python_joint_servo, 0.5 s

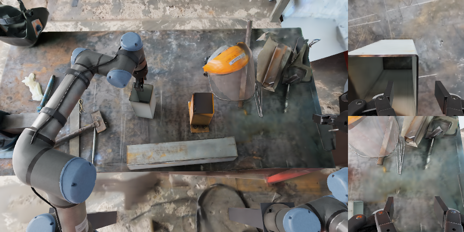R joints -74 -54 -114 -75 85 15, 368 -553 405, 46 5 -89, -1 -100 -6, 56. L joints -110 -122 -66 -84 89 -100, 618 128 209, -3 -1 -100, 98 -18 -3, 56. Camera 81 -9 1226, 34 -1 -94, -2 -100 0
right.servo_j([-1.288, -0.938, -1.991, -1.311, 1.491, 0.268])
right.gripper.move(0.056)
left.servo_j([-1.915, -2.124, -1.151, -1.463, 1.558, -1.747])
left.gripper.move(0.056)

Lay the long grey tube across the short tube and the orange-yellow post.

right.servo_j([-1.372, -1.015, -2.133, -1.145, 1.852, 0.248])
right.gripper.move(0.055)
left.servo_j([-1.798, -1.721, -1.669, -1.134, 1.372, -1.373])
left.gripper.move(0.055)
